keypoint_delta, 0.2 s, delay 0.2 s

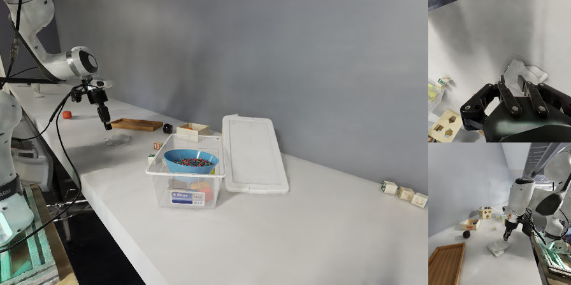R -474 270 938, 29 95 -10, -56 26 79, 36. Camera 353, 2 32 95, 100 -5 0

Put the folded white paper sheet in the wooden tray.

R534494492449518500470500524
